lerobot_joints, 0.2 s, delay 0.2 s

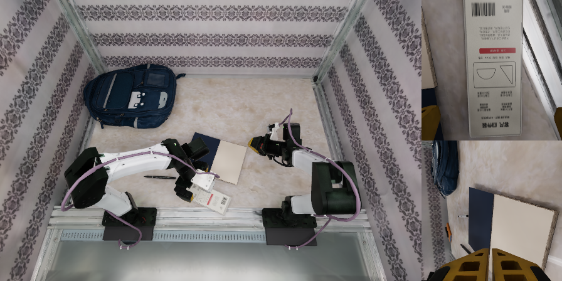R joints 3 77 26 4 -49 41, 278 -167 95, 41 77 -49, -9 -50 -86, 0. L joints -58 84 53 -50 19 57, 102 46 88, -18 -30 -94, -90 44 3, 92. Camera -193 -9 954, 49 1 -87, 1 -100 0
{"right_j1.pos": 2.6, "right_j2.pos": 77.5, "right_j3.pos": 25.8, "right_j4.pos": 3.7, "right_j5.pos": -49.4, "right_j6.pos": 41.4, "right_grip.pos": 0, "left_j1.pos": -58.1, "left_j2.pos": 83.9, "left_j3.pos": 53.3, "left_j4.pos": -49.6, "left_j5.pos": 18.7, "left_j6.pos": 56.6, "left_grip.pos": 99}

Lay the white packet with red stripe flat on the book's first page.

{"right_j1.pos": -0.4, "right_j2.pos": 75.9, "right_j3.pos": 26.5, "right_j4.pos": -3.4, "right_j5.pos": -54.1, "right_j6.pos": 35.6, "right_grip.pos": 0, "left_j1.pos": -62.0, "left_j2.pos": 84.4, "left_j3.pos": 53.4, "left_j4.pos": -48.0, "left_j5.pos": 14.6, "left_j6.pos": 52.1, "left_grip.pos": 100}
